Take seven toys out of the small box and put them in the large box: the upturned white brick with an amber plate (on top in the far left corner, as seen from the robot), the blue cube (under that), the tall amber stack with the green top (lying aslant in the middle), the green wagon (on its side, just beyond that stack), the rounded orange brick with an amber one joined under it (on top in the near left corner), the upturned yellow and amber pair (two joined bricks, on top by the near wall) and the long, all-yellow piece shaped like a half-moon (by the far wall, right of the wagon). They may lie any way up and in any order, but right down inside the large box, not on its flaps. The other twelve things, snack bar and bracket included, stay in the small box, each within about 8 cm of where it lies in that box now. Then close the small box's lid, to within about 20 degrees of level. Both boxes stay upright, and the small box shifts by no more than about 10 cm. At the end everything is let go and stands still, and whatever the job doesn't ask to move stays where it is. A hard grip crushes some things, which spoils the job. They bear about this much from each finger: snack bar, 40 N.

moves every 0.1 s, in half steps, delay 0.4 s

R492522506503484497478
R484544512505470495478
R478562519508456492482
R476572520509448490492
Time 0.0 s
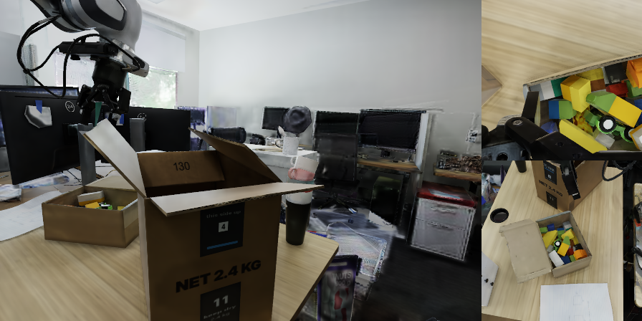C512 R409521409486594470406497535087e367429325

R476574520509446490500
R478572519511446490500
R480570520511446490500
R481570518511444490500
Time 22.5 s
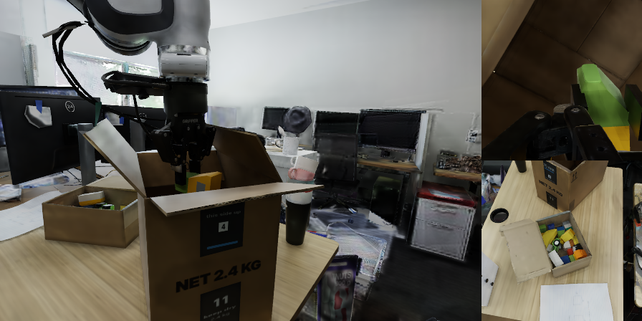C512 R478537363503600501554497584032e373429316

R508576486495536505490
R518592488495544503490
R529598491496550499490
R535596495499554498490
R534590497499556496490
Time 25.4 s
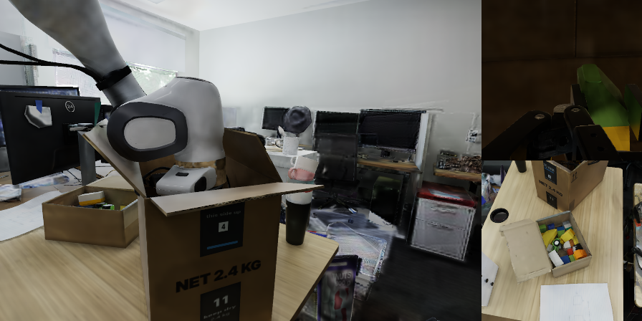C512 R489580359508600501591492542032e399440330

R511510505
R507506504
R503502503
hold
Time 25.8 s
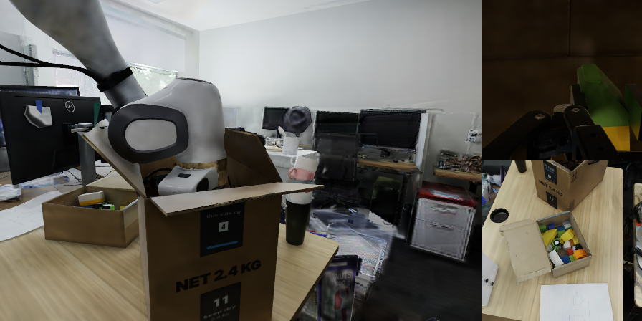C512 R490580359510600502590490542032e400440330

hold
R496496499
R497498497
R497498497
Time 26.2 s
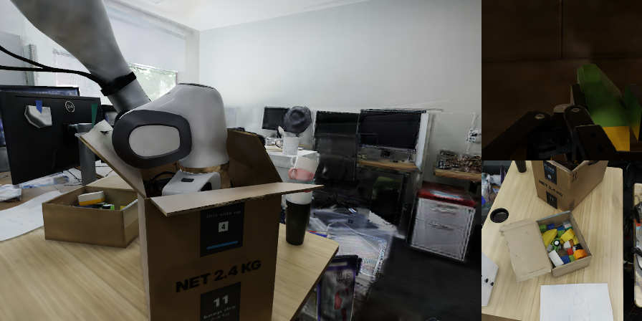C512 R492582360510599502590490542032e402442330

R497498497
R496498499
R496498499
R496498499
R496498499500500500514
R496498499500500500511
R496498499500500500511
R496498499500500500505
R496498499
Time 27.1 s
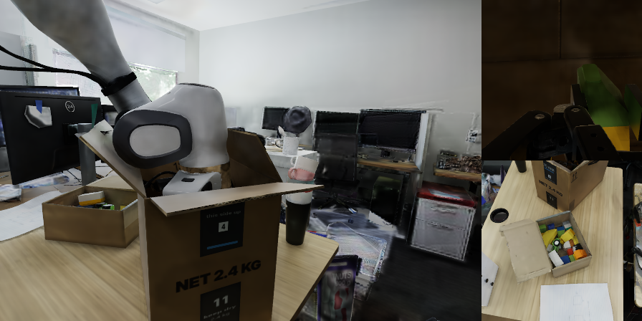C512 R492582360510599502590489542032e402442330

R496498499
R496498499
R496498499
hold
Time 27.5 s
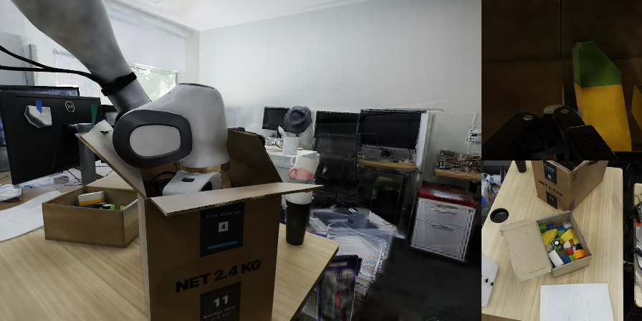C512 R492582360510599502590489542043e402442330

hold
hold
R481458503500514506500
R462416504503530511500
R442390501498518516500
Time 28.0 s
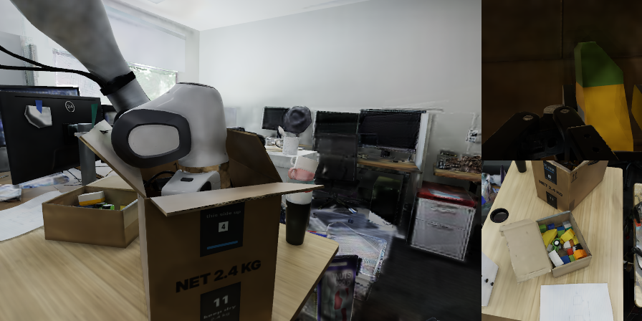C512 R492582360510599503590490542043e401441330

R430376498494498521500
R438390494491476516500
R451410489491460512500
R465424491492452506500
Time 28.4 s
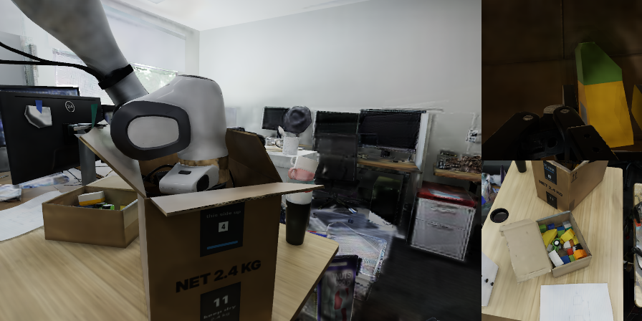C512 R490577360509600503592491537043e398439329

R475432493493446504500
R476426498493444502500
R475416502495444503500
R477400508498444501500
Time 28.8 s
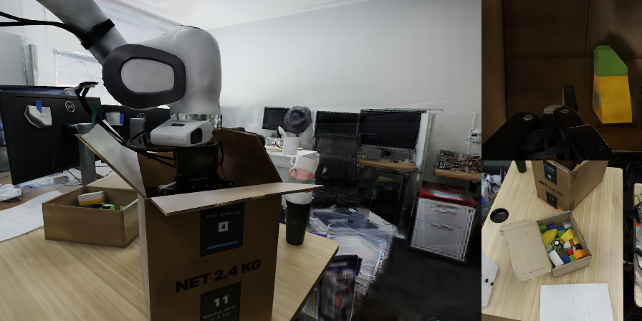C512 R483560361502600501588497548043e387433323

R482386514500444500500
R470374521500450500500
R457366528502456501500
R437372535503460505500
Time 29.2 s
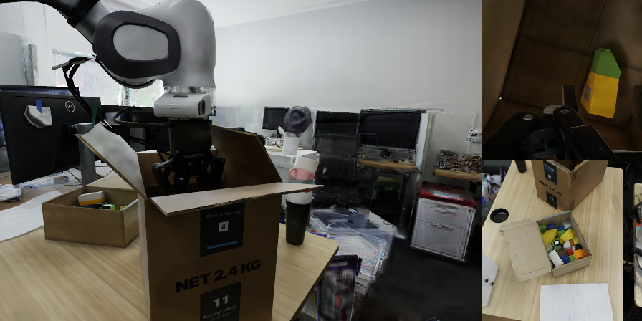C512 R480550361502600501571498570043e380430319

R424380538502464509500
R412394541503464513500
R405406545504464516500
R408422544504464518500
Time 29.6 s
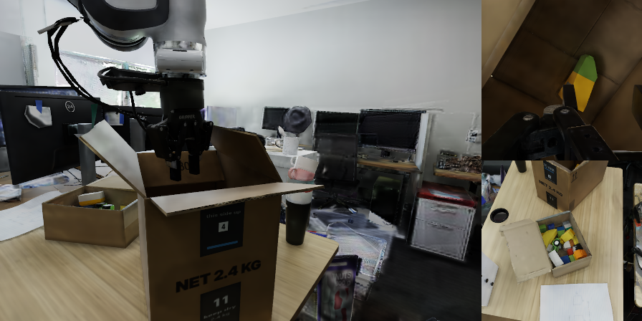C512 R475533365503600503552495585043e370428314

R414434541502466517500
R426446536502472517500
R428452537502472517500
R426456538502470517500
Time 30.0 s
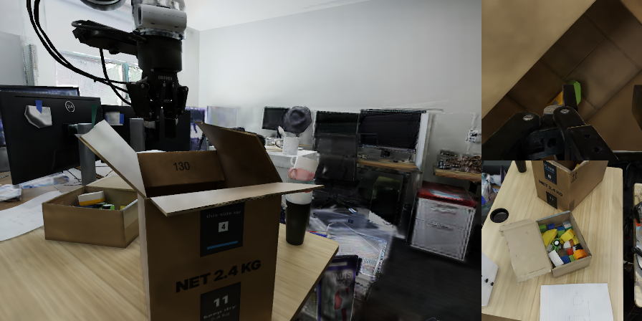C512 R462517370498600505535496594043e361427308

R428458537502470517500
R423462539502468515500
R420466543502466515500
R425472540502468515500
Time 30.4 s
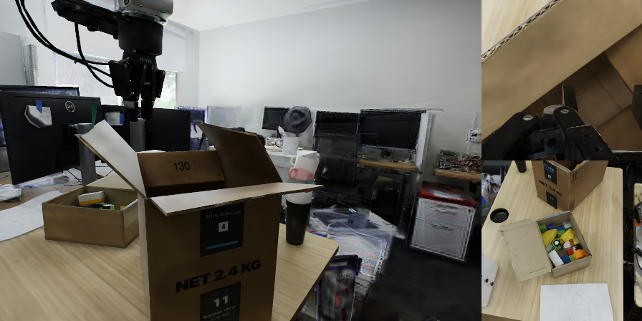C512 R450510376491599506520496598043e356428305

R423480541502466515500
R420488543504462516500
R430492537505466514500
R430502539505464514500
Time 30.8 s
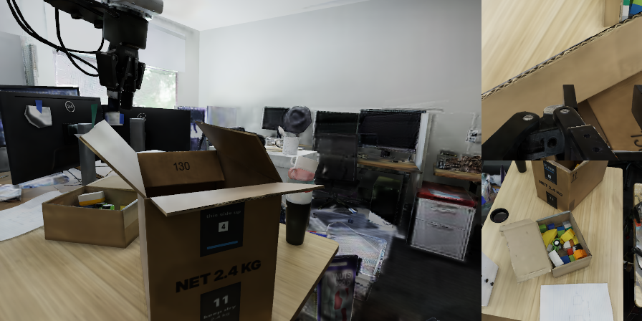C512 R438506381484599506503495600043e354428303

R427514541505462514500
R437516533503466511500
R437528535506464510500
R438536537508460510500
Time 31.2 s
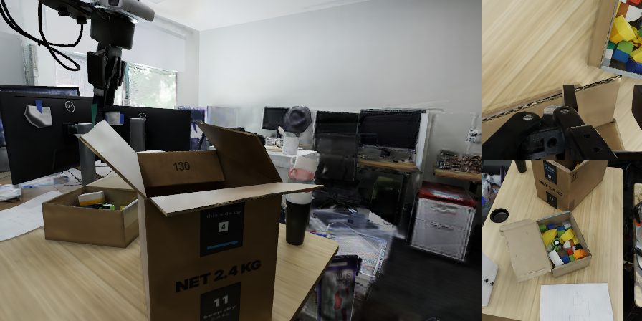C512 R426505387478597505485492599043e354428302

R450534532506468508500
R452544539509466506500
R455552546509462505500
R466548543510468503500
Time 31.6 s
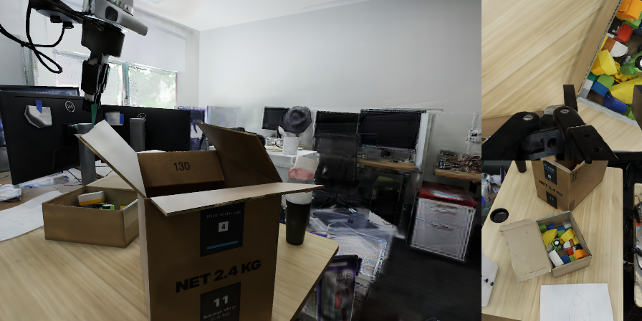C512 R416508392473596503467488594043e354428302

R463556544510466503500
R462562548512462501500
R470552542510468501500
R468560543510466501500
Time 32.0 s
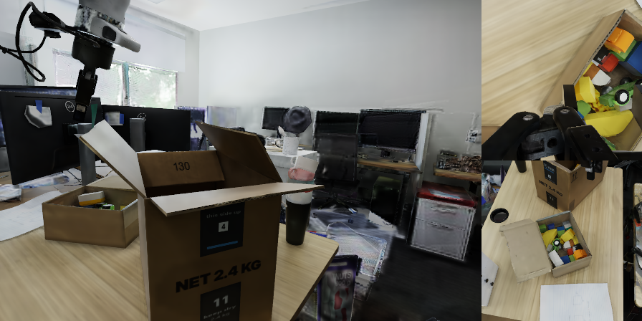C512 R407514396470595501450484585043e354428302

R465566545513462499500
R473556540511470499500
R468562541511466499500
R466568543513462497500
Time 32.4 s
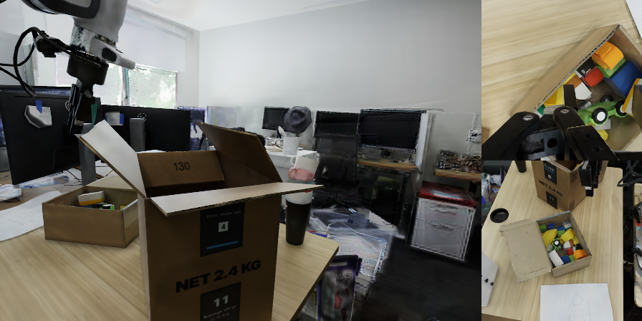C512 R401521400470595500435480573043e356428304

R473556538511468499500
R471564538511466497500
R468570541513462497500
R476558537511470497500
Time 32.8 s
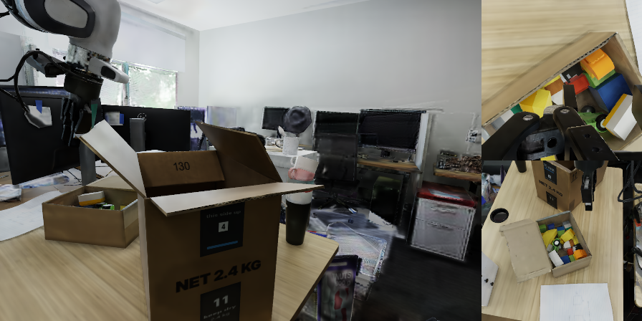C512 R396530404471596499423477559043e357428306

R474560536511468497500
R476558535511470497500
R476556535511470497500
R482544528507478498500
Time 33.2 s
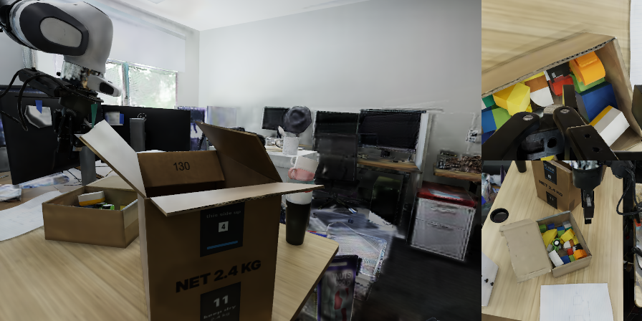C512 R391539407473596499413476542043e358427309

R485538527507482498500
R488534528507484498500
R488532528506484500500
R489530526506486500500
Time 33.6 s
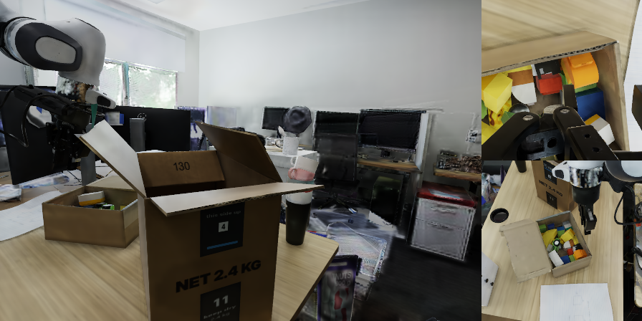C512 R387546410475597500407476527043e360427312

R489528526506488500500
R491526525504490499500
R489524524504492499500
R489524524504492499500
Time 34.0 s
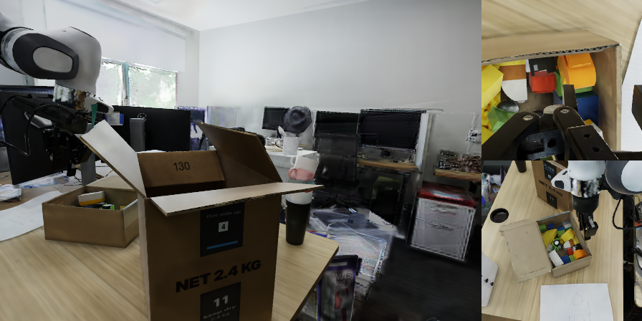C512 R385550411477597500404477517043e360428315

R492520523504494501500
R495516519
R499512518
R499508518
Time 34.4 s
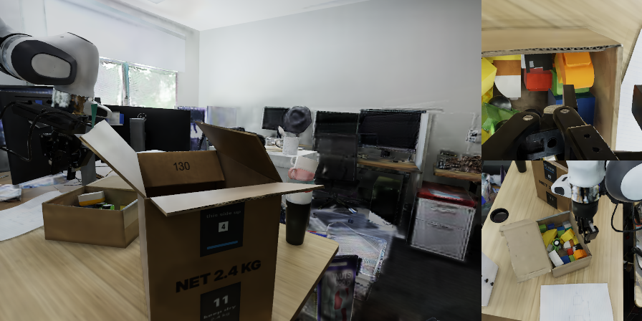C512 R383553412478597501403478511043e361428316

R499508518
R499506518
R500506516
R500504515
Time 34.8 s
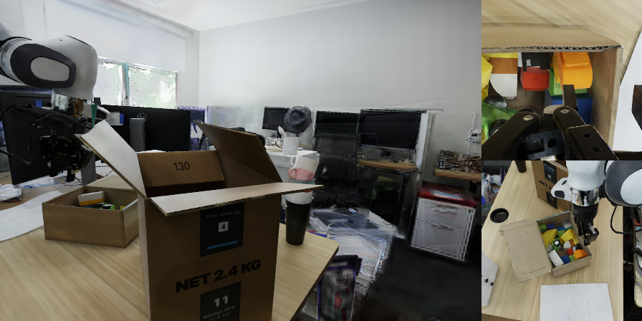C512 R383555413478597501403478509043e361428317

R501502513
R502498509
R501498504
hold
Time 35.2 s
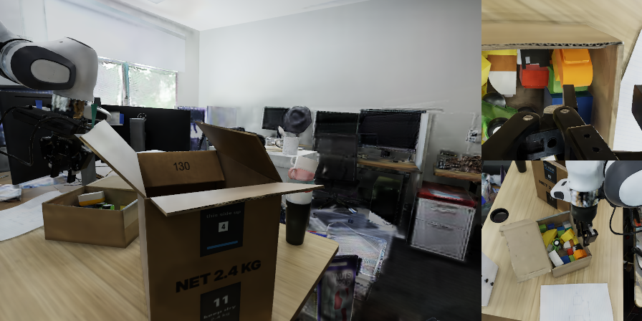C512 R382556414477597502403477509043e362428318

hold
hold
hold
hold
